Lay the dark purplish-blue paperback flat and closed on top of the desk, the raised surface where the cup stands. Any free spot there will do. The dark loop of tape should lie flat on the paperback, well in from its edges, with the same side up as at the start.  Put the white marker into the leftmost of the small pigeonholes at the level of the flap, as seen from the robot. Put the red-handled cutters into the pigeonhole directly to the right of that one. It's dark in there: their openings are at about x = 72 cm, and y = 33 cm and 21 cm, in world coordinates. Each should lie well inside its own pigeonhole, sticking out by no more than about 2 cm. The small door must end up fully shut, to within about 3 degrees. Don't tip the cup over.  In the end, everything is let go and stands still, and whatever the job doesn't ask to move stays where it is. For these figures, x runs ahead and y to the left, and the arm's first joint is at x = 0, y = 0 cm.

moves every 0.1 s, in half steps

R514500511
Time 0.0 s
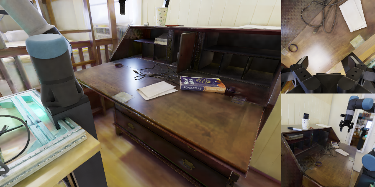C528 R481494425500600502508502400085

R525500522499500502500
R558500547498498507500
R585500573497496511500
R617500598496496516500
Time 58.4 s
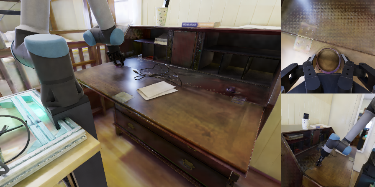C528 R462569485515594530588501453051

R500500500500500500460
R499500498500500500460
R499500498500500500460
R501482498
R501464498
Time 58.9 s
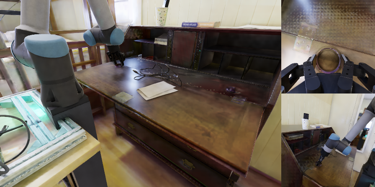C528 R462568485515594530588501453050

R517422493
R531384491500504500490
R565352487500508500490
R595332482502512499490
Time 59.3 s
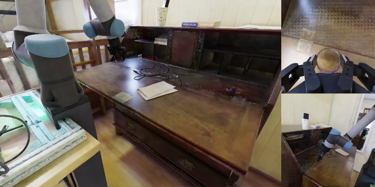C528 R466557484516594529588500452050

R621322478502516499490
R637318475502518499490
R645316475502520499490
R649316474500520500490
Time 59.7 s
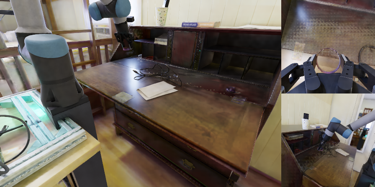C528 R481536481518594529584500446050

R651316473500520500490
R653316473500520500490
R658320475502520499490
R664326476502520499490
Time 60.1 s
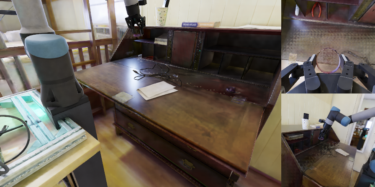C528 R500515479520594527579500439050

R675342478502522499490
R687354481501522498490
R698378486500522500490
R710398489500522500490
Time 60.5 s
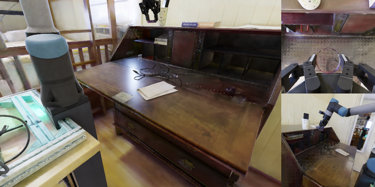C528 R522497477523594525574500432050

R720424494500520500490
R727444496500520500490
R730462501500520500490
R733474503500520500490
